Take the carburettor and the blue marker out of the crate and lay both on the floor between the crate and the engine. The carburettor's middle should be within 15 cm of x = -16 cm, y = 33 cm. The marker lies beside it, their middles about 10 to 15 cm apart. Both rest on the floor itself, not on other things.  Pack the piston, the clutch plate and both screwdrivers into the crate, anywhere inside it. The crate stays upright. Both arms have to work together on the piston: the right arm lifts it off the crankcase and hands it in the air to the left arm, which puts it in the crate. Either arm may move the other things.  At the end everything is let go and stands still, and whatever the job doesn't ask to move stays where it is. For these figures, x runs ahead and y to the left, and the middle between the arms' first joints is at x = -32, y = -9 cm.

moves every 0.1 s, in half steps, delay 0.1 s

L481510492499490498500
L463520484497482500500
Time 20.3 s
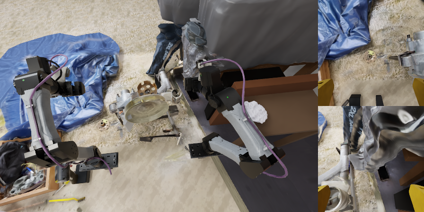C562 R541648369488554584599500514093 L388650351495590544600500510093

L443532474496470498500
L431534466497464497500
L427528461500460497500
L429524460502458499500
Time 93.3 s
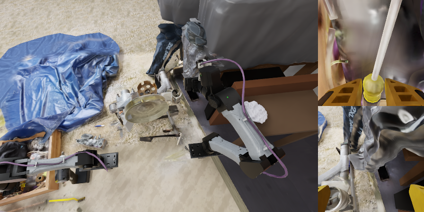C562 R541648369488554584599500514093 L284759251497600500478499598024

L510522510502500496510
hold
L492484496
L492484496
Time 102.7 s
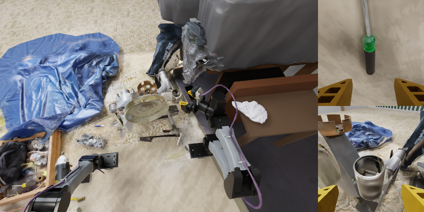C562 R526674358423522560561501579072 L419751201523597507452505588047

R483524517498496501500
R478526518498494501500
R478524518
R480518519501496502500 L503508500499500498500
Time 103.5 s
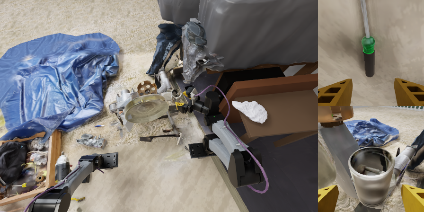C562 R521682361419522554555501583072 L419754202523597506453506588047

R483516524 L518540490486502493500
R484518521 L520544489485502494500
R485516523501506502500 L520546486485502494500
R483514524501506502500 L521552488486502496495
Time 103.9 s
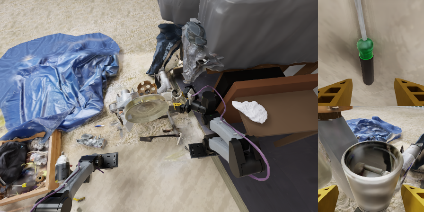C562 R518686363418523552554501584072 L421761204525597503453510588047

R483516524501508502500 L521556485489502496495
R488512520501508502500 L519548482490502498500
R491508518500508503500 L516536482490502498500
R496502517500508503500 L510518481492502499500
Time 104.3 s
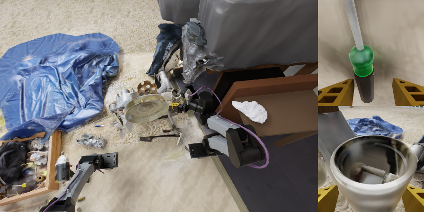C562 R515689365418523552553501585072 L424770204527596501454512588042

R497502513498508501500 L505508481492502499500
R498502510496508501500 L502500480492502499500
R499504508496508501500 L502498480492500499500
R499506506496506501500 L502498483
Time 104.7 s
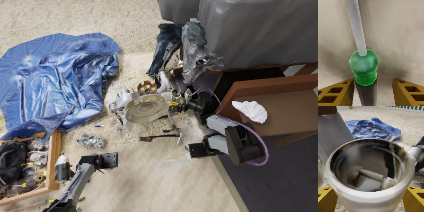C562 R515689366418521552554499584072 L425772204527596500454513588042

R501506507496506501500 L501498486
R499506506494506499460 L503498487496500501460
R501506504494504499460 L502498490497500500460
R500504503497502500460 L501498494500500500479
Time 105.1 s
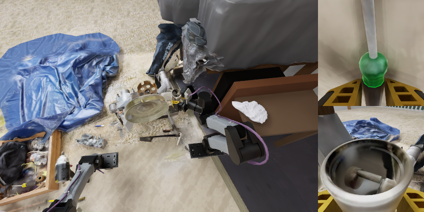C562 R515689367419521554556500583054 L425771202528596498454515588023

R500504500497500500460 L497500497500500500478
R500504500497500500460 L499500498500500500478
R500494500 L494484502
R502486499 L490468503
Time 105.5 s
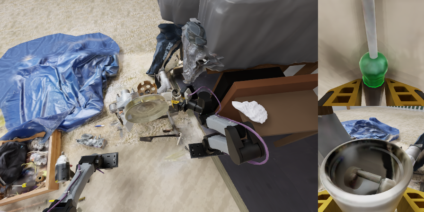C562 R515689367419521555556500583055 L425771202528596497454516588023

R506472495 L481446502
R512460493 L476424502
R520452489 L469412497497500503490
R521442488 L466414499
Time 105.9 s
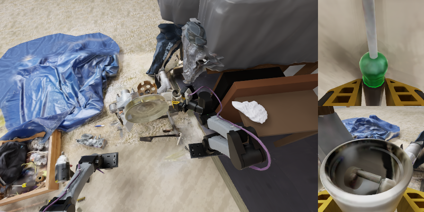C562 R516688365420524554557503582055 L424766201528596497455515588023

R524434488507496502490 L472442510
R520428484507492502490 L480466519
R516422482510490502490 L487482521
R513418479511490501490 L490484516
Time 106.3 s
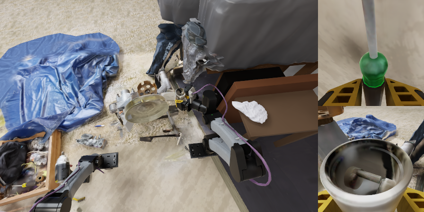C562 R520683364422526557560505580055 L421759200527596496456516588023

R511412478511490501490 L490482513
R508406478511490501490 L491484508
R505404481511490501490 L493486501
R502410483511488501490 L495494497
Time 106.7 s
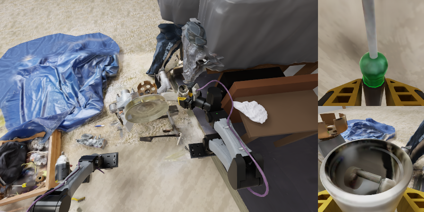C562 R523673363422525557560506580055 L421758202527596498455515588023

R500420484510488500490
R500434484510490500490
R499440486513490500490
R499444486513490500490
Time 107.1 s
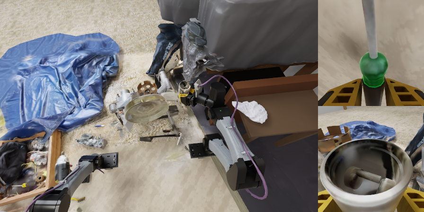C562 R523666362421526556559506580055 L420757202527596497454515587023

R500442487514492501490
R498438488516492500490
R498440488517492502490
R498438488517492502490
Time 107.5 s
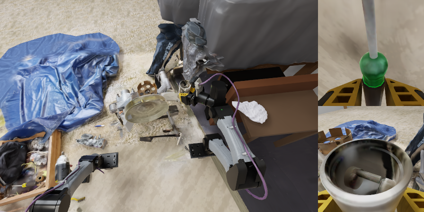C562 R523663362421527556559507580055 L420757202527596497454515588023

R500440490517492502490
R500444490517492502490
R500450490517492502490
R498456488516490500490
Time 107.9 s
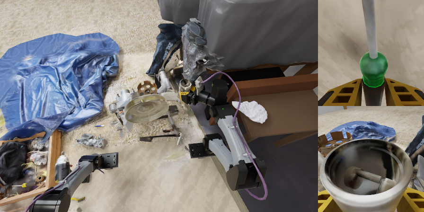C562 R524661362421526556559507580055 L420757202527596497454515588023

R497456490516490500490
R497456490517490502490
R498456491517492502490
R496464493514492501490
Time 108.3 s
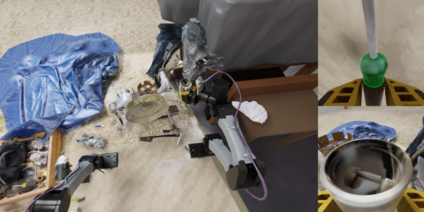C562 R524660362421526555558506581055 L420757202527596497454515588023

R496472493511494501490
R498484494508496501490
R500492497
hold
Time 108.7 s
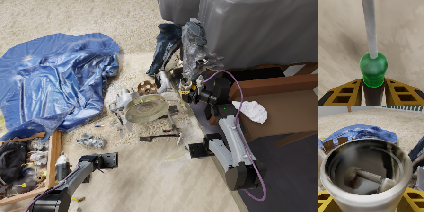C562 R523656361419523554556503583055 L420757202527596497454515588023

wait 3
L489482496497502500490
L476464493
L459446487494502502490
L448432483493500504490
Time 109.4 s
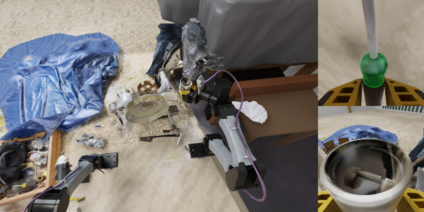C562 R523655360419522554555502583055 L418755201527596496456516589023

L441434481492498506490
L437438479492496506490
L434442476494496508490
L432440473492494509490
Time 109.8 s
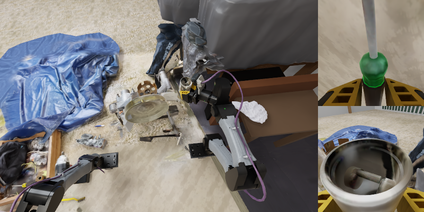C562 R523655361419522554555501583055 L408747199525597492460518590023

L430440475492494509490
L427440477492494509490
L425444481492494509490
L424444482492494509490
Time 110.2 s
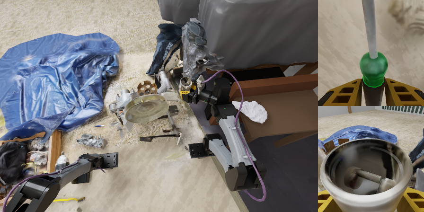C562 R523655361419522554555501583055 L396740196521597488461520590023

L422446487493494511490
L422444487493494511490
L420446491492494512490
L418446492492494512490
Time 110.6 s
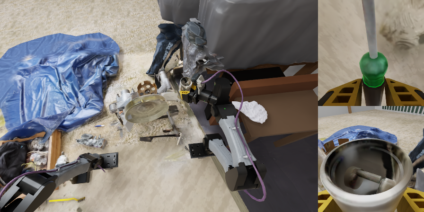C562 R523655361419522554555501583055 L383735195517597486462520590023

L417448496493494514490
L417450496495494512490
L416452499495494512490
L416454502495494512490
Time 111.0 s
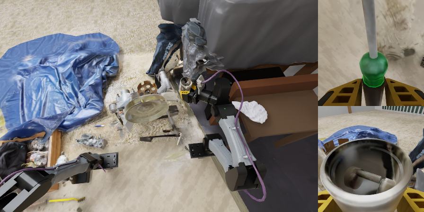C562 R523655361419522554555501583055 L370730196513598484463520591023

L417460509497494513490
L416464512497494513490
L416468514499494511490
L416474517499492511490
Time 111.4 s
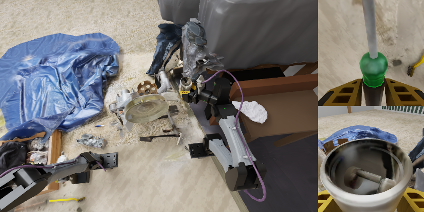C562 R523655361419522554556501583055 L357725199508598482464520591023

L417480522502492512490
L418488526503494510490
L422496531506494508490
L421502533508494506490
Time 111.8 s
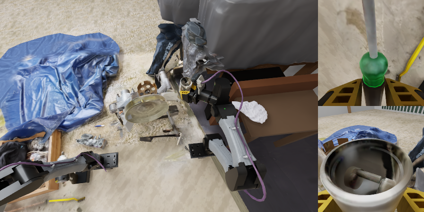C562 R523655361419522554556501583055 L343721203502598481464519592023

L423504535507494505490
L424506536505494506490
L426506540505494506490
L426508542508492506490
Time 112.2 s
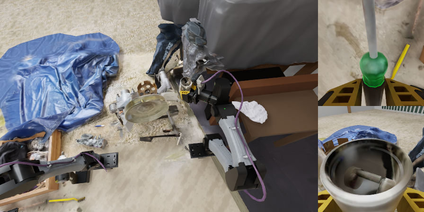C562 R523655361419522554556501583055 L331720210498598482466516593023

L426510542508492506490
L427512544508492506490
L430514547507494505490
L431516551508494504490
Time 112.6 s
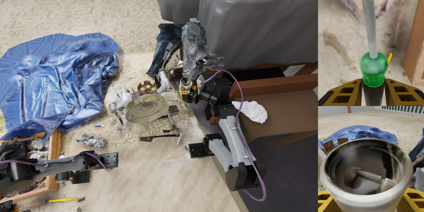C562 R523655361419522554556501583055 L320721218495599485466513593023

L432518553508494504490
L433520554508494504490
L438520556508494504490
L438522556508492504490
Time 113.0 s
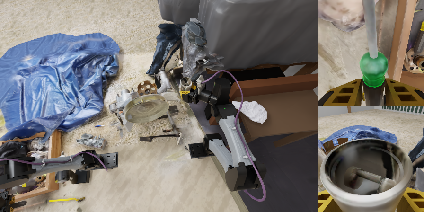C562 R523655361419522554556501583055 L309723228493599488468509594023

L442524558507492502490
L442526558508492501490
L444528561508494501490
L445530563508494501490
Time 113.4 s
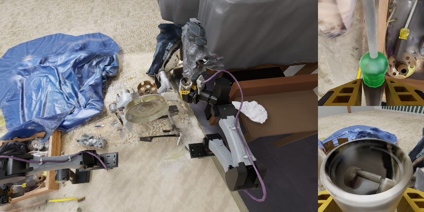C562 R523655361419522554556501583055 L300725239491599490469506595023

L451530566508494501490
L452532565508494501490
L457538564509492498490
L459544560509492498490
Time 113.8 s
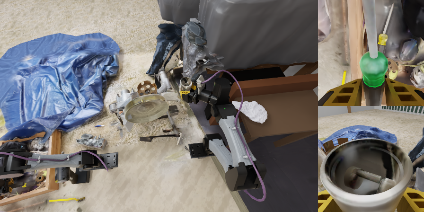C562 R523655361419522554556501583055 L293728250491599494470503595023

L465558552508492494490
L474568544508492491490
L483578530507492489490
L492582519508492488490
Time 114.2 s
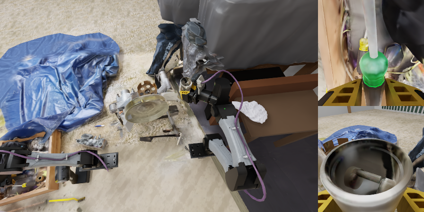C562 R523655361419522554556501583055 L287736259493600497470501595023

L496582508507494489490
L497578503507494489490
L496558501504494492490
L494550499505494493490
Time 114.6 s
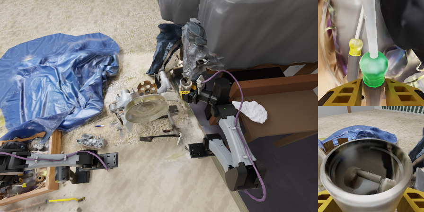C562 R523655361419522554556501583055 L287747261499600499469500595023

L496544498503496495490
L499544498503496495490
L502544499504496492490
L502538499504496492490
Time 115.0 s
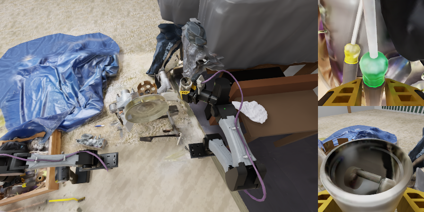C562 R523655361419522554556501583055 L287752261500600500469500595023

L502534499503496495490
L506532498502496493490
L506534498502496493490
L506540498504496492490
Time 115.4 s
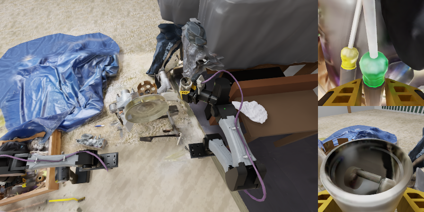C562 R523655361419522554556501583055 L286755261501600501469500595023

L509538498504496492490
L509530498502496493490
L509522498503496495490
L506516498502496496490
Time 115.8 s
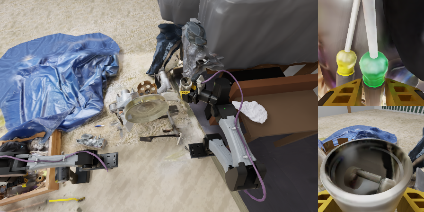C562 R523655361419522554556501583055 L286758261503600501469500595023

L506516498502496496490
L506516498502496496490
L507516496502496496490
L506516498502496496514
L506512501502496496511
L504508499500498497510
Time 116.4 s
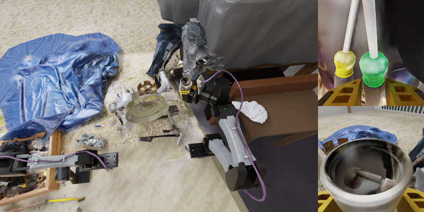C562 R523655361419522554556501583055 L286759261503600502468499595028

L504508499
L504508499
L504508499
L504506499
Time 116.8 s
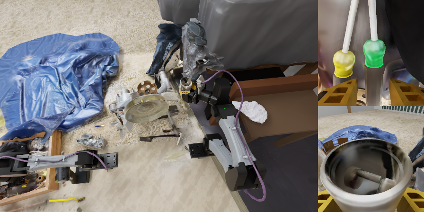C562 R523655361419522554556501583055 L287759262504600502468499595034

L503504497
L503504497
L502504499
L502504499
L502504499
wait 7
L502480499
L502458499
L502430499
L503400497
L506374492501498504500
L499348483500498513500
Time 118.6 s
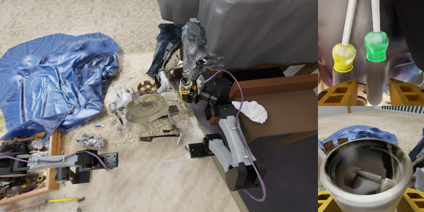C562 R523655361419522554556501583055 L290759262509600503467500595034

L488356482498498517500
L496360473499496521500
L512374470501496520500
L531382465502494522500
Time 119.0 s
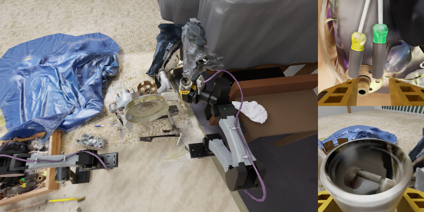C562 R523655361419522554556501583055 L291746260506600503465499594034

L521378457501494533500
L519376454499494542500
L516378453497496547500
L515380459497498549505
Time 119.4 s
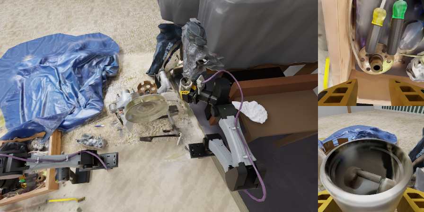C562 R523655361419522554556501583055 L302737254502600505460496592034

L514382463495498551505
L517382470495500551500
L517380476493502552500
L517378483492506553500
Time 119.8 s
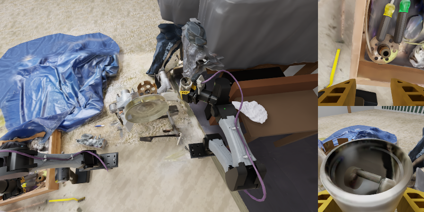C562 R523655361419522554556501583055 L312726250489599505458491590038

L518378490489508553500
L520378502489510553505
L519378508488512551505
L517378517488514551505
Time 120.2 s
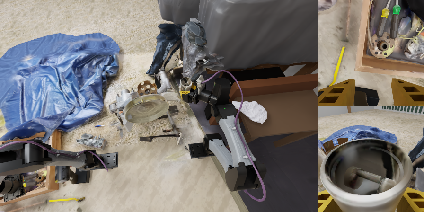C562 R523655361419522554556501583055 L320715249474596504460486591041

L516378523489516550500
L517382533488520549500
L516386539488522546500
L515390547488526546500
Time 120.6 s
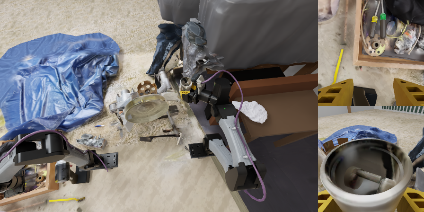C562 R523655361419522554556501583055 L326702254459591503468483593045

L514394555489528543500
L516398564490530542505
L518402573490534539505
L522408578492536535505
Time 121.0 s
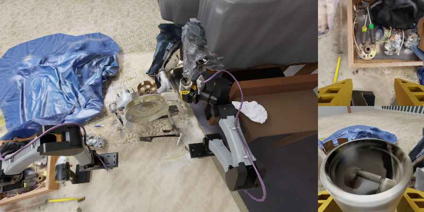C562 R523655361419522554556501583055 L329691260446584504481482596048

L525412581493536532500
L527418584494538531500
L530420584494538531500
L533422584496538529500
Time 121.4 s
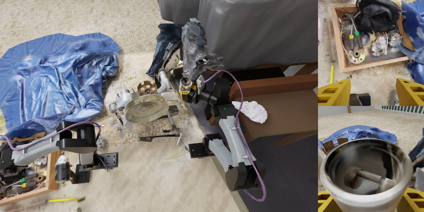C562 R523655361419522554556501583055 L331681271438578512498483599051

L534422586496540529500
L534422586497540528500
L536418585496542529500
L536412585497542531505
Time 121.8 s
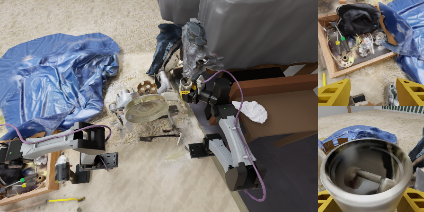C562 R523655361419522554556501583055 L336675282437574523516484597051

L536404585498542535505
L540400584499542537500
L544402583501544536500
L547404580502544534500
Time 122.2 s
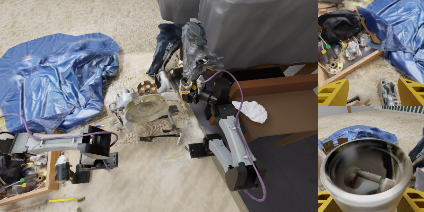C562 R523655361419522554556501583055 L340668295438571535536486592056

L549406579504544533500
L556410578504544533500
L561410577505546532500
L568408574507546533506
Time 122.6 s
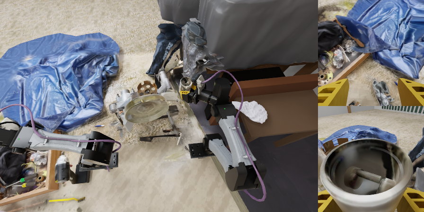C562 R523655361419522554556501583055 L346662306443567548555488583056

L570408569508546532506
L574410566508546532500
L578410563510546531500
L584412558513546531500
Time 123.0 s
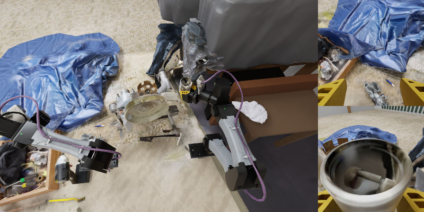C562 R523655361419522554556501583055 L354655317452564560572490569061

L588412554513548531500
L592412549514548530500
L594412545516548529500
R485488489502494499490 L597416539516548526505
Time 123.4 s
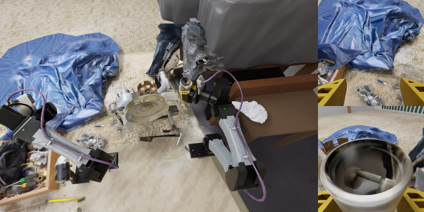C562 R523655361419522554556501583055 L364648327464560571586493550061

R472474479503488495490 L600418534516550526505
R456458466505480493490 L604418529517550524500
R446438456509472492490 L606420525519550523500
R445432455512470490490 L608424518518550522500
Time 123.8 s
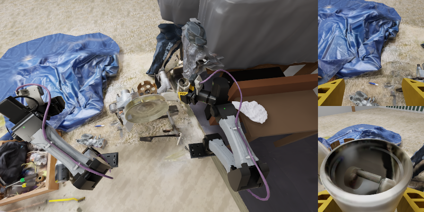C562 R519653357416523549550501586055 L376641334479557579596496528066

R445440455511470488490 L608426512519550520500
R444450453507470486490 L608426505521552519500
R444458450504470483490 L609428501521552516500
R447458448504470483490 L610432495520554515506
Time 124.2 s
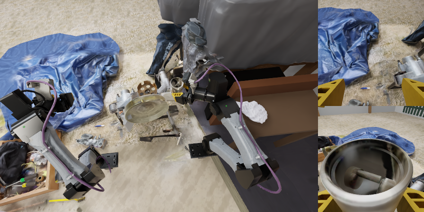C562 R510642349409523535535495594055 L390635338497554584600499504066

R447458445506468482490 L610434492519554513506
R447462445506468482490 L608436484519554510500
R446468443505466481490 L609438478519554510500
R445474442502464477490 L608440471519556508500
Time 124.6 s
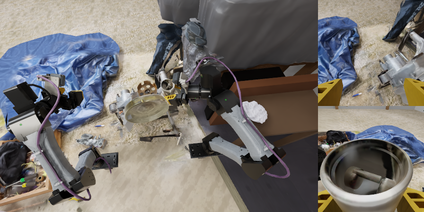C562 R500635341406529518517492598055 L405629340519553583597501477071

R443478440503464475490 L607442464518556506500
R441488440500462472490 L605444458518556503500
R439498439500462469490 L606446452518558503500
R437516445496464464490 L602448445517558502505
